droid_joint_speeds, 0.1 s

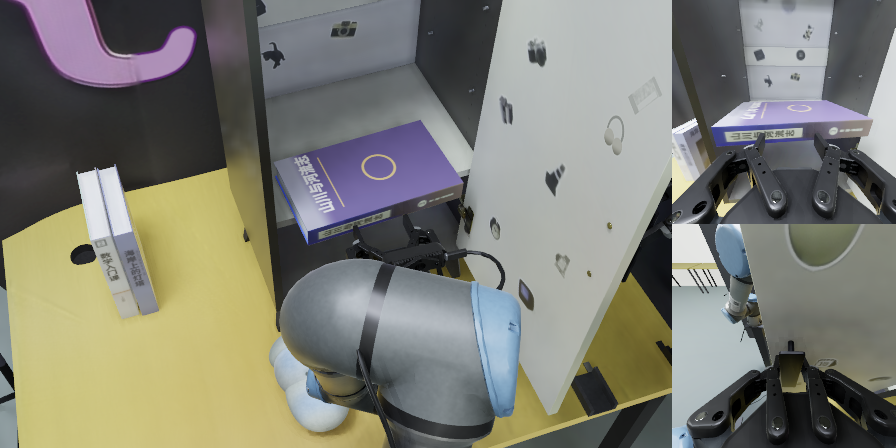R joints -78 -56 -123 -77 144 -74, 268 -223 557, -2 82 -57, 100 3 0, 33. L joints -125 -130 -122 65 122 -4, 524 7 353, 99 -5 -10, -5 -100 0, 76. Camera -190 322 1307, 60 -20 -77, -32 -95 0

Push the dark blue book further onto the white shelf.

[0.00, 0.00, 0.00, 0.00, 0.00, 0.00, 1.00, -0.10, 0.02, 0.14, -0.33, 0.17, -0.11, 0.13]
